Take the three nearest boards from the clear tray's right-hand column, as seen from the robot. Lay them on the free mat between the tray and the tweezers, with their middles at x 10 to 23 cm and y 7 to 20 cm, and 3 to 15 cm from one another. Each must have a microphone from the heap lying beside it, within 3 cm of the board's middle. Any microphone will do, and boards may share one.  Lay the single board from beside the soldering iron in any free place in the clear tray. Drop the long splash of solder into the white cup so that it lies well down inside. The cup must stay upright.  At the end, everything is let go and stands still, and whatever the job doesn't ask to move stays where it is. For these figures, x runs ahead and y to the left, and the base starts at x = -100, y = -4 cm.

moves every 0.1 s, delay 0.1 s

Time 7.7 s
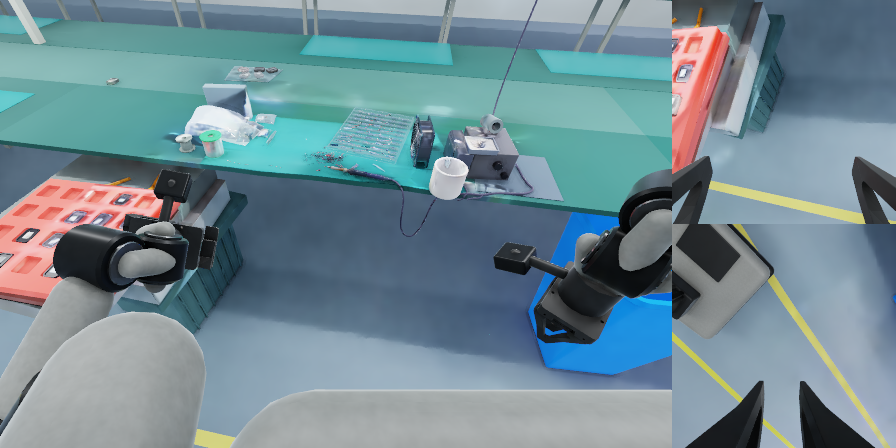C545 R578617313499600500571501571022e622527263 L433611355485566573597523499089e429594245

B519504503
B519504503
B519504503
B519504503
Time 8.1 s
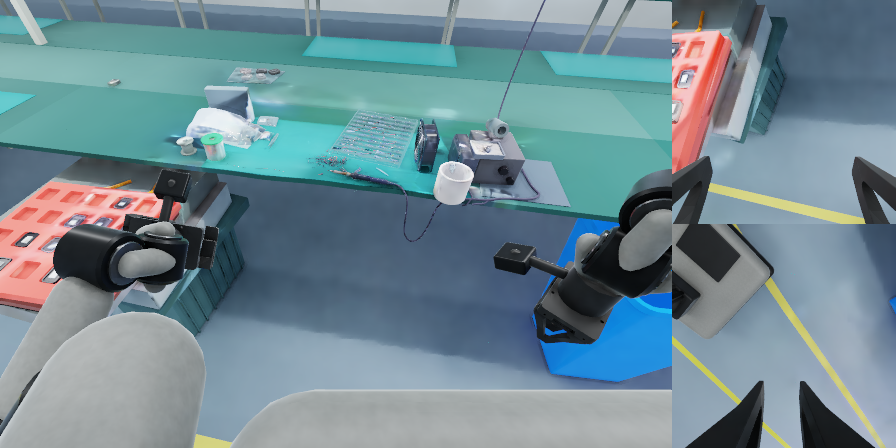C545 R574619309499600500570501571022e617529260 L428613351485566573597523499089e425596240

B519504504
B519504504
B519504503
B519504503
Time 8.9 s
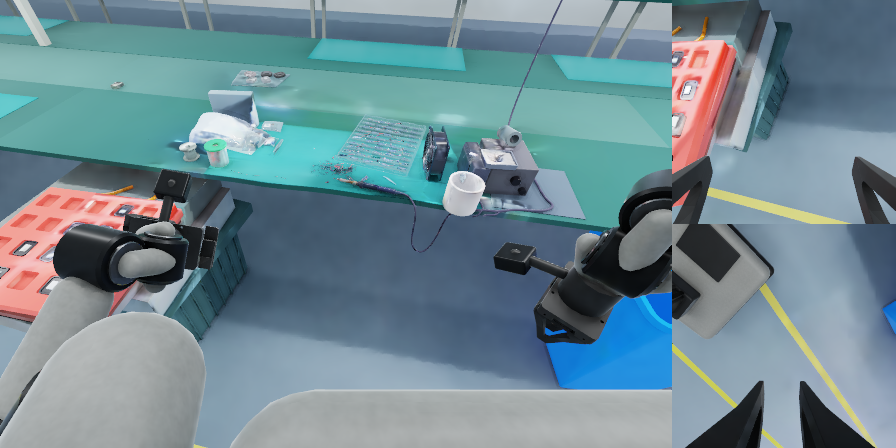C546 R578616308499600500571501571022e621526259 L433610350485566573597523499089e428593240

B519504503
B519504503
B519504503
B519504503
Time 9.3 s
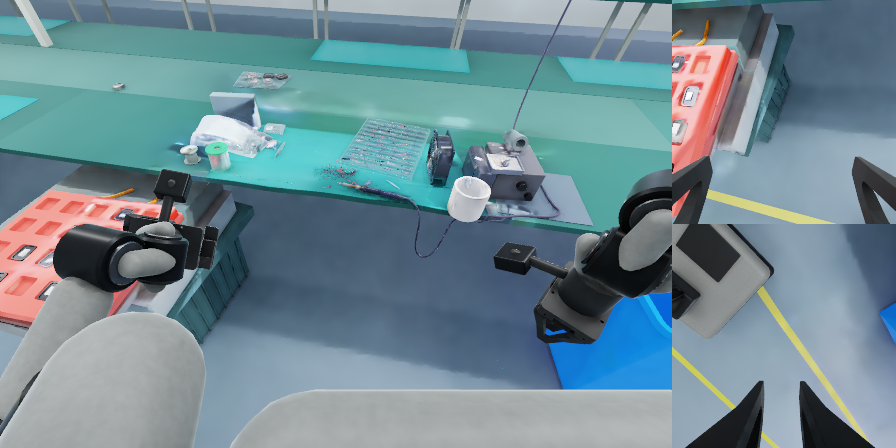C545 R573617308499600500571501571022e617527258 L428611351485566573597523499089e424594240

B519504503
B519504503
B519504503
B519504503
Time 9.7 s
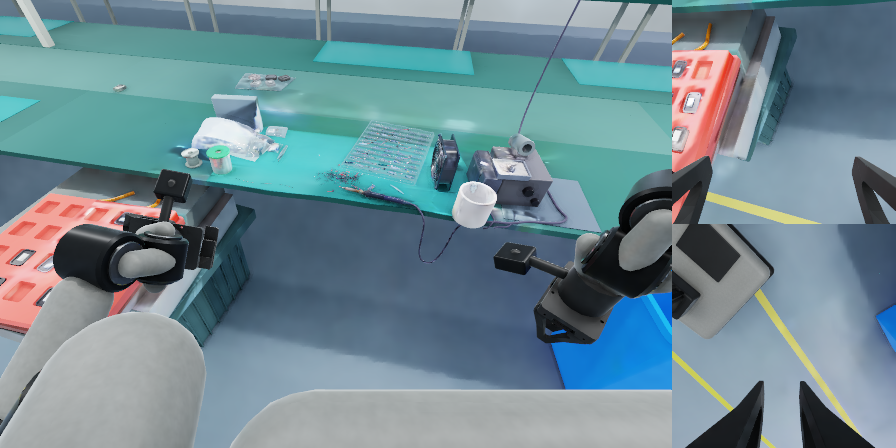C544 R577614311499600500571501571022e621524262 L432609354485566573597523499089e428592243

B519504504
B519504504
B519504503
B519504503
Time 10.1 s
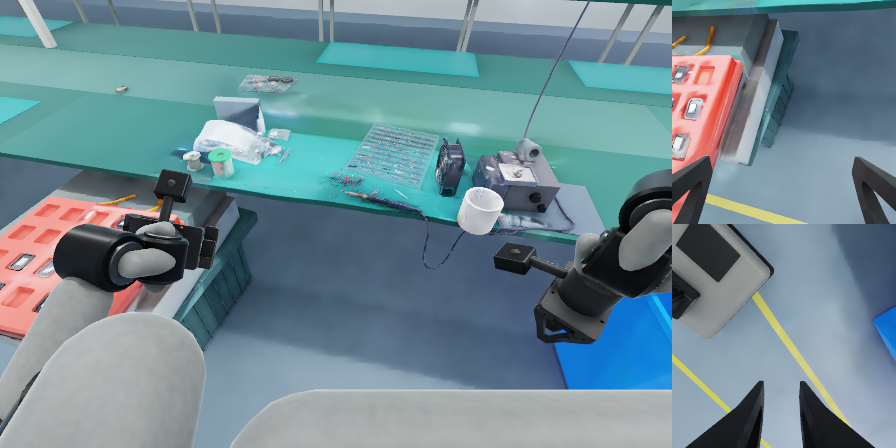C546 R578615308499600500570501571022e622525259 L433610349485566573597523499089e429593239

B519504503
B519504503
B519504503
B519504503
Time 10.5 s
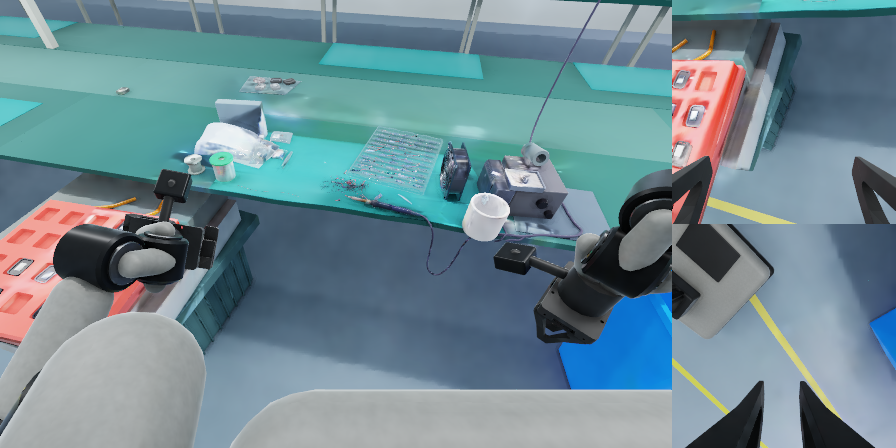C545 R578615307499600500571501571022e621525258 L433609350485566573597523499089e428593239

B519504503
B519504503
B519504503
B519504504
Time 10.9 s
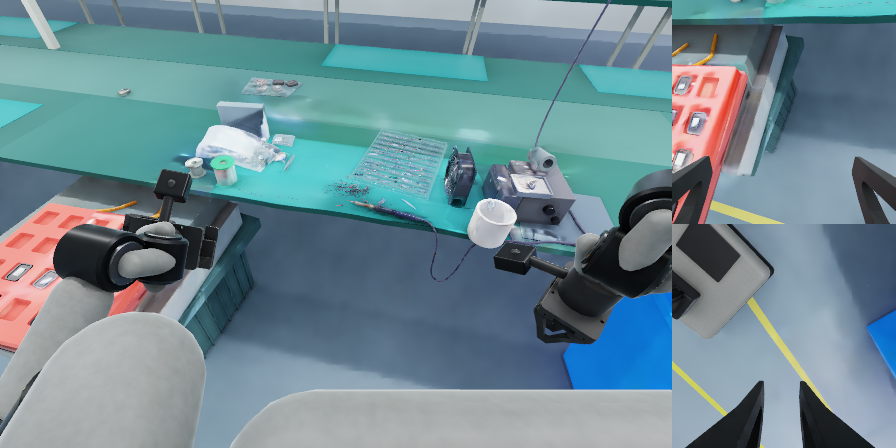C545 R575617303499600500571501570022e618527254 L430611347486566573597523498089e425595236

B519504504
B519503503
B519503503
B519504503
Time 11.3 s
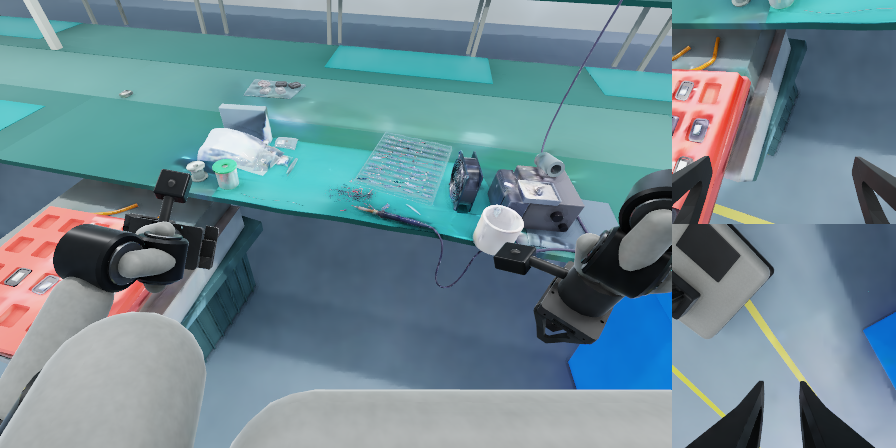C545 R580615310499600500571501571022e623525261 L435609353485566573597523499089e431592242

B519504503
B519504503
B519504503
B519504503
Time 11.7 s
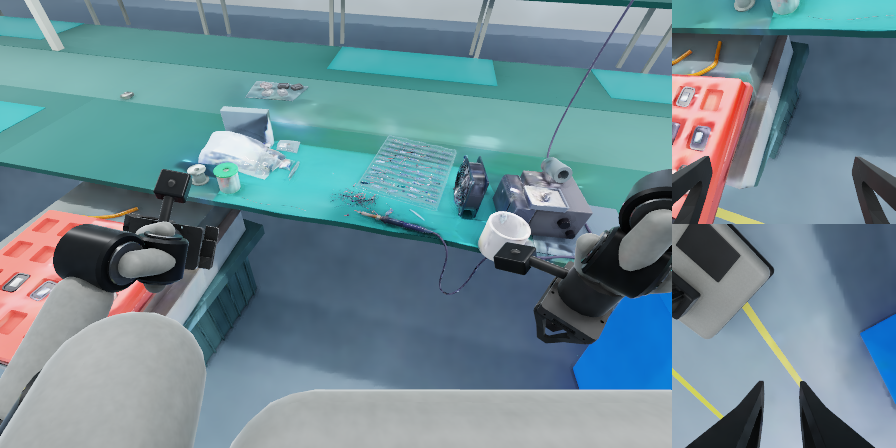C545 R576611309499600500570501571022e619521260 L430605351485566573597523499089e427588240

B519504503
B519504503
B519504503
B519504503
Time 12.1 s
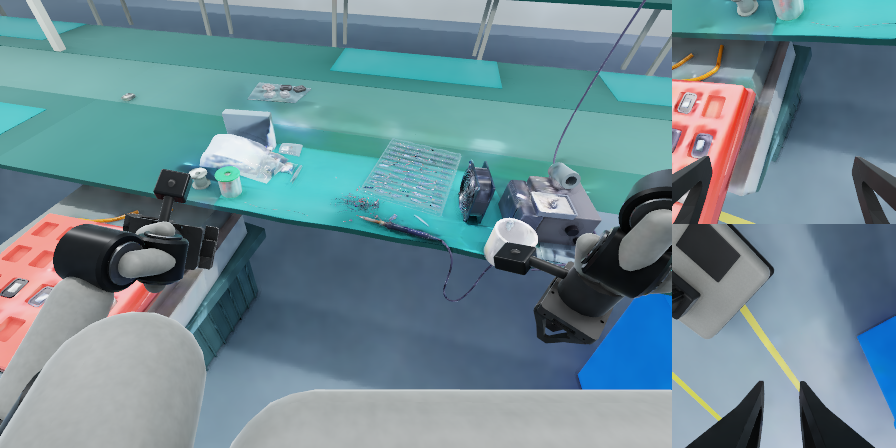C546 R580616308499600500571501571022e623526259 L434610350485566573597523499089e430593239

B519504503
B519504503
B519504503
B519504503
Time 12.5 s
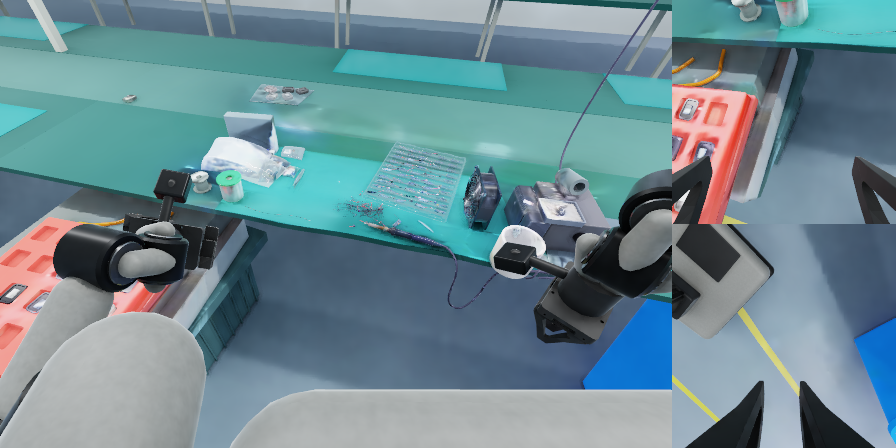C546 R578617308499600500571501571022e621527259 L432611351485566573597523499089e428595240

B519504503
B519504503
B519504503
B519504504
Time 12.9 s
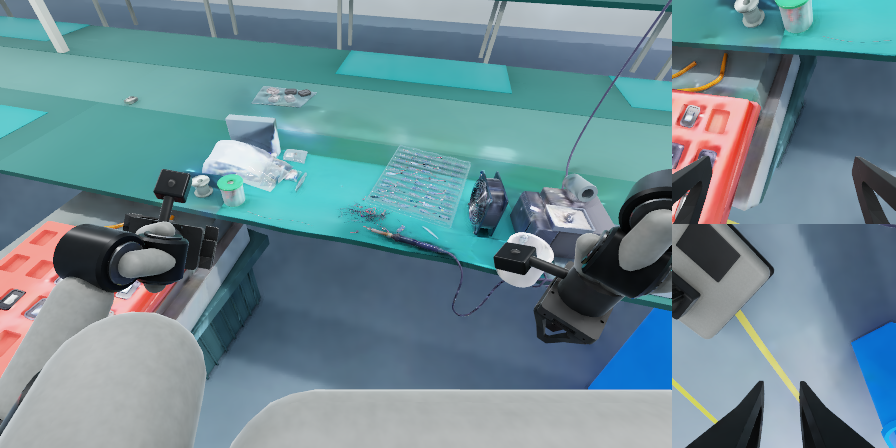C545 R577616308499600500571501571022e620526259 L432610351485566573597523499089e427593241

B519504504
B519504503
B519504503
B519504503
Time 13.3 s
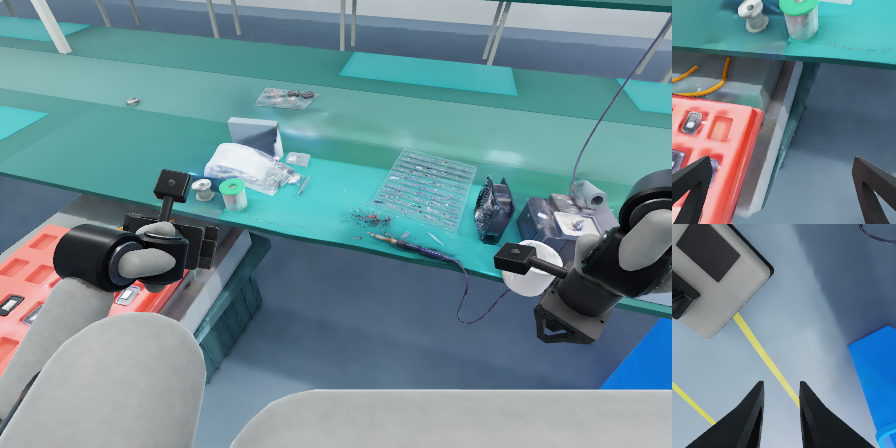C546 R576617308499600500571501570022e619527259 L431611352486566574597523498089e426594242

B520504503
B520503503
B520503503
B519504503
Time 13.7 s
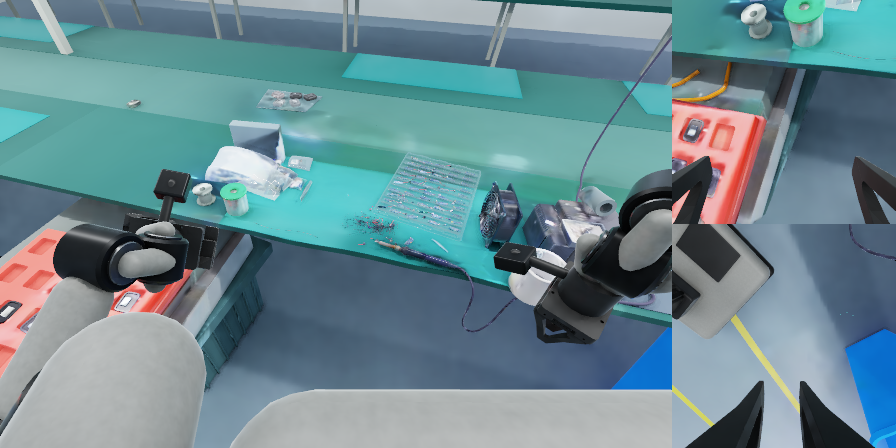C546 R577616307499600500571501570022e620526258 L432610350486566573597523498089e427593240

B519504503
B519504503
B519504503
B519504503
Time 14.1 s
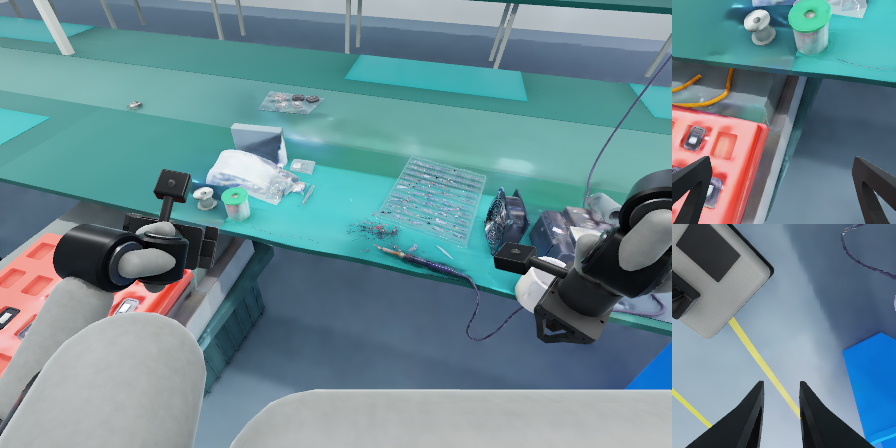C546 R577618306499600500571501570022e620528256 L432612349486566573597523498089e427595238

B519504503
B519504503
B519504504
B519504503
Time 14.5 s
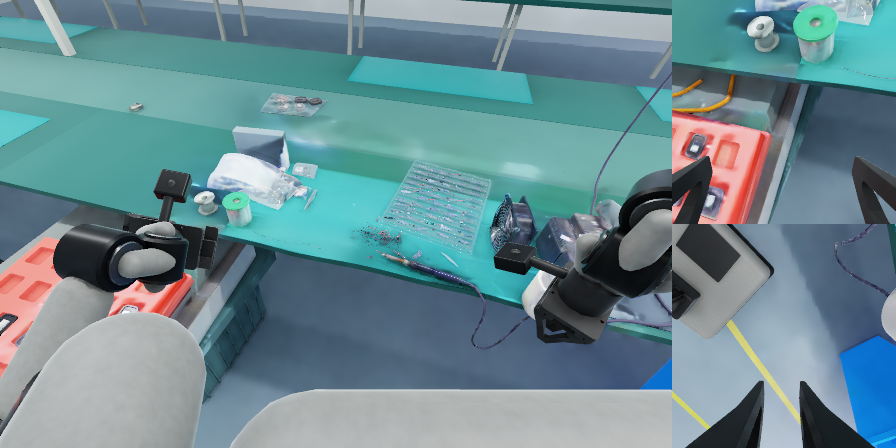C546 R577617305499600500570501571022e621527256 L432611347485566573597523499089e428594236

B519504503
B519504503
B519504503
B519504503
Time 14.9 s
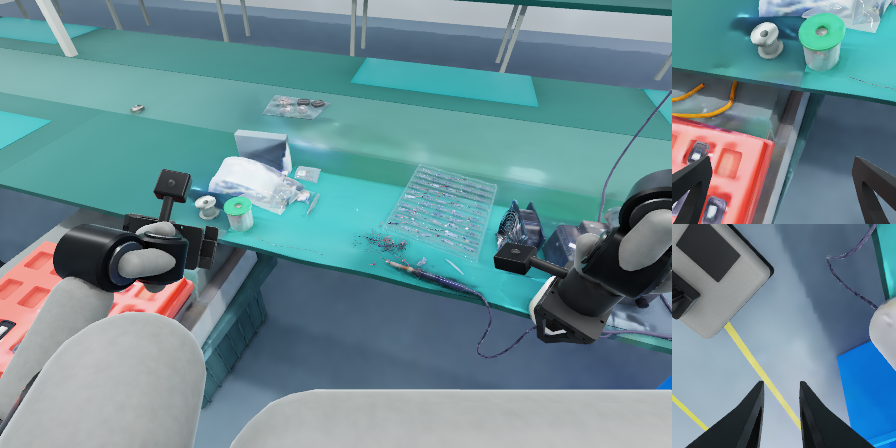C546 R579617302499600500571501570022e622527252 L434611345486566573597523498089e429594234

B519504503
B519504503
B519504503
B519503504
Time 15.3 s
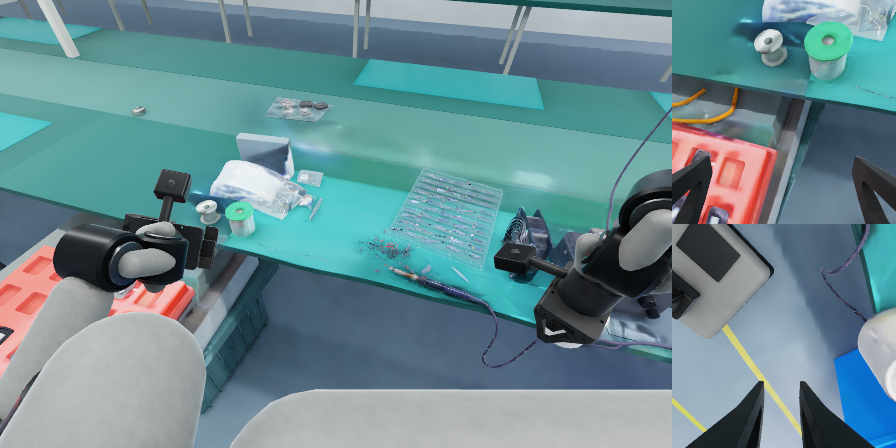C546 R578616306499600500571501571022e621526257 L433611349485566573597523499089e429594238

B519503504
B519503503
B519504503
B520504503
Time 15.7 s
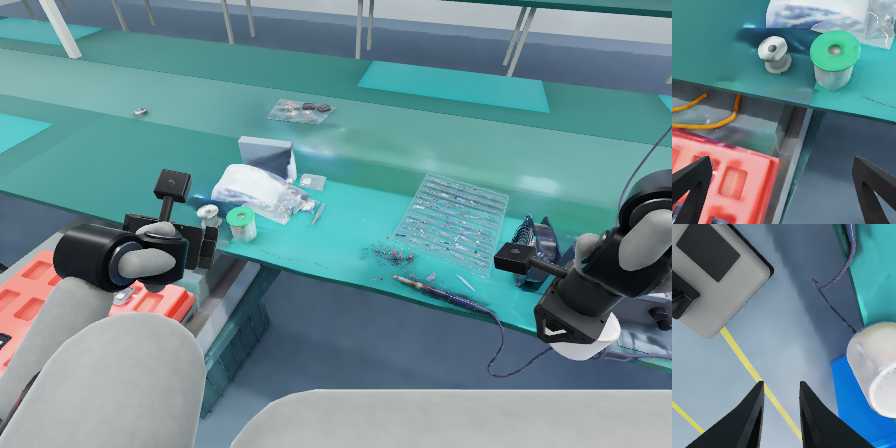C546 R577620307499600500570501571022e621530258 L431614348485566573597523500089e428597238

B520504503
B520504503
B519504503
B519504503
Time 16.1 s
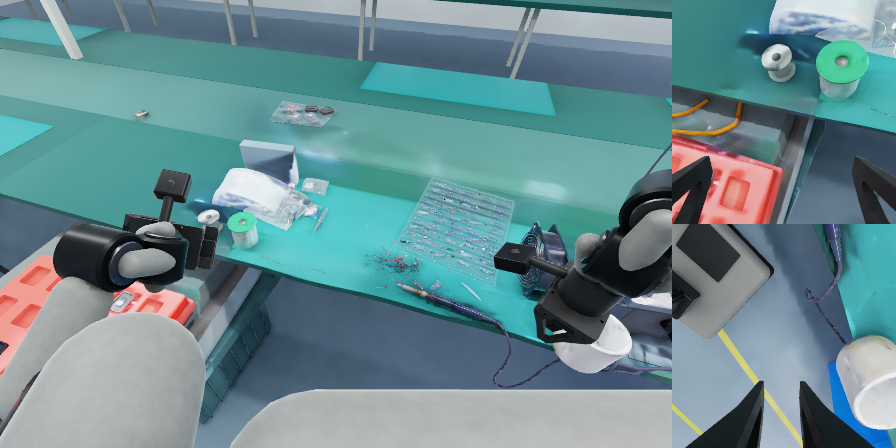C545 R580616312499600500571501570022e623526262 L435610355486566573597523498089e430593244

B519504503
B519504503
B519504503
B519504503
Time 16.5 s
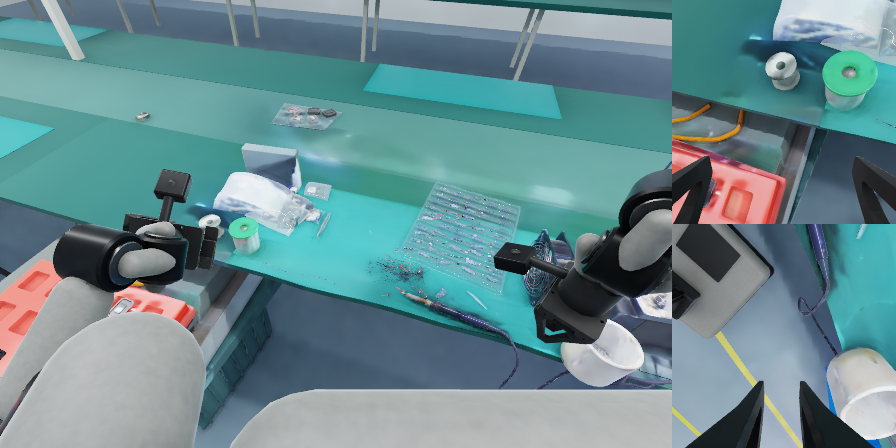C545 R579614306499600500571501571022e622524257 L434609349485566573597523499089e430592239

B519504503
B519504503
B519504503
B519504504
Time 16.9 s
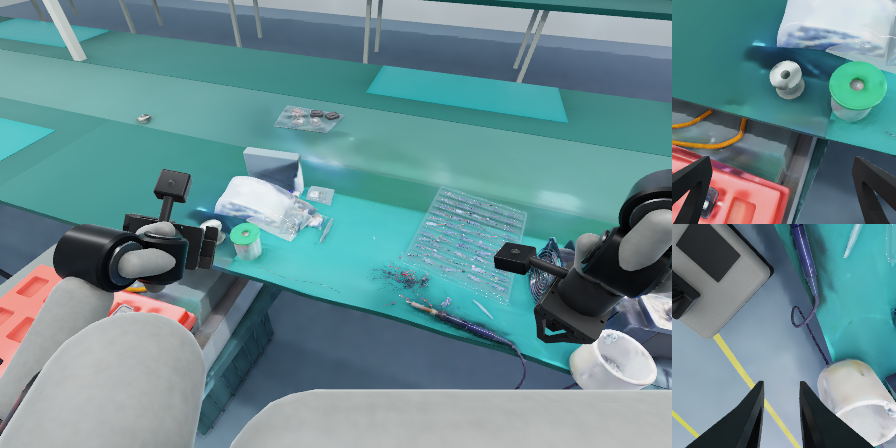C545 R578616312499600500570501571022e622526263 L432611354485566573597523499089e429594243

B519504504
B519504503
B519504503
B519503503
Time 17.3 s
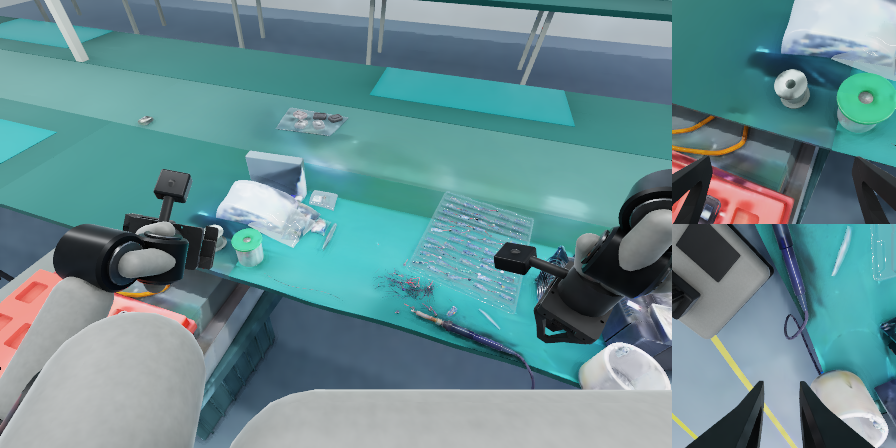C546 R577615306499600500570501571022e620525258 L431609348485566573597523500089e428592237

B519503503
B519503503
B520504503
B520504503
